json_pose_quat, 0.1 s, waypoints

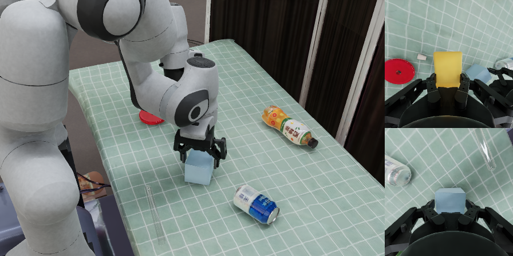R 405 -58 51, 0 0 -100, -81 58 0, 85. L 411 112 102, 1 -26 -97, 26 -93 25, 55. Camera 77 -880 901, 27 73 -63, 94 -35 0
{"right": {"position": [0.405, -0.058, 0.051], "rotation": [0.000, 0.458, -0.889, 0.002], "gripper": 0.085}, "left": {"position": [0.411, 0.112, 0.102], "rotation": [0.131, 0.983, 0.129, -0.012], "gripper": 0.055}}

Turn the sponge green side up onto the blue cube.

{"right": {"position": [0.405, -0.058, 0.091], "rotation": [0.000, 0.455, -0.891, -0.002]}, "left": {"position": [0.400, 0.084, 0.162], "rotation": [0.258, 0.965, 0.054, -0.007], "gripper": 0.040}}
